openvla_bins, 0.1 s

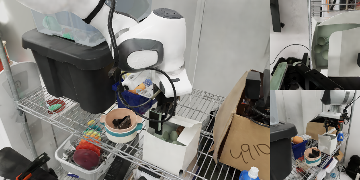R 93 104 753, 5 80 60, 52 -54 67, 88. Camera 672, 0 -83 -55

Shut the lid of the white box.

128 130 129 128 128 128 255
